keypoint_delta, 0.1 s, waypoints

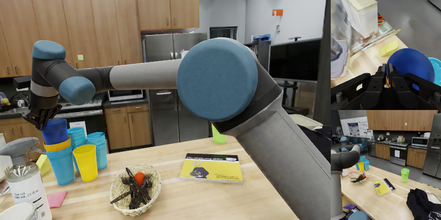R -449 178 623, -49 81 32, 47 -7 88, 4. Camera 433, -2 25 97, 100 8 0

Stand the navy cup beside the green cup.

R501383500502499504498500496
